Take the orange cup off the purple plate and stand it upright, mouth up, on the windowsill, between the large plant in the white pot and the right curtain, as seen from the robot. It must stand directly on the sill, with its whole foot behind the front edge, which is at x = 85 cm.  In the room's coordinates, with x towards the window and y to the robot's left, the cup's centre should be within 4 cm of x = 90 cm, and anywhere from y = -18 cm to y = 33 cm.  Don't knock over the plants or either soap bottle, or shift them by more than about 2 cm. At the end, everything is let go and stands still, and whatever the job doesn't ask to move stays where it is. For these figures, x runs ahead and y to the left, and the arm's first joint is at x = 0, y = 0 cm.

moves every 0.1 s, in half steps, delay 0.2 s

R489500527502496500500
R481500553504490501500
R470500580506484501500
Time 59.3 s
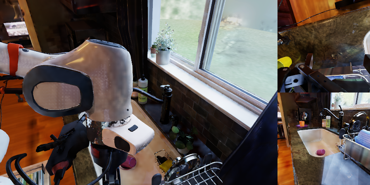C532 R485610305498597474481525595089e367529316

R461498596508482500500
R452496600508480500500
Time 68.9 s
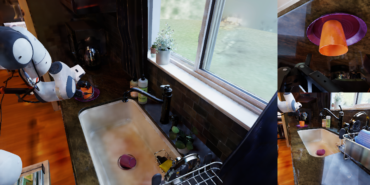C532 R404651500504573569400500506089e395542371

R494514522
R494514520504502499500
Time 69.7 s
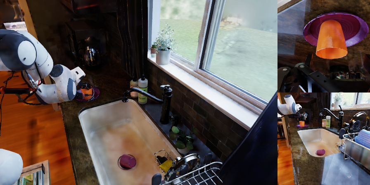C532 R402655504504571570400500505089e394545376

hold
hold
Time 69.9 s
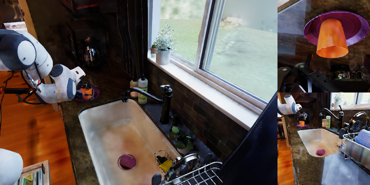C532 R402654504504571570400500506089e394545376

hold
hold
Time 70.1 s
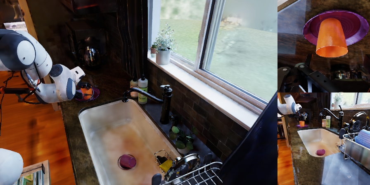C532 R402654504504571570400499507089e393545376

hold
hold
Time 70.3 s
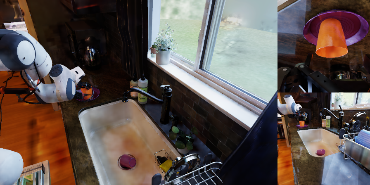C532 R402654504504571570400500506089e393545376

hold
hold
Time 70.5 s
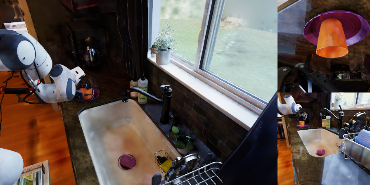C532 R402654504505571570400500506089e393546376

R502518508
R505536515
R507558531
R506572548
